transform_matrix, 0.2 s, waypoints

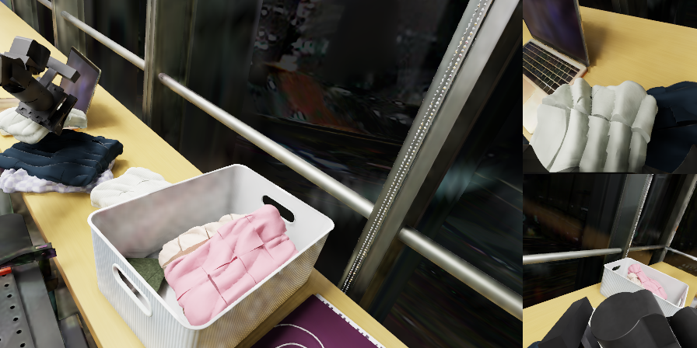R 406 525 119, 45 61 -65, 64 -73 -24, 49. Camera 310 -412 551, 59 64 -48, 79 -57 21
matrix: 0.619 0.643 0.451 0.406 0.312 -0.728 0.611 0.525 0.721 -0.237 -0.651 0.119; gripper: 0.049

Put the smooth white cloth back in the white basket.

matrix: 0.633 0.639 0.437 0.395 0.332 -0.734 0.592 0.510 0.699 -0.230 -0.677 0.149; gripper: 0.009
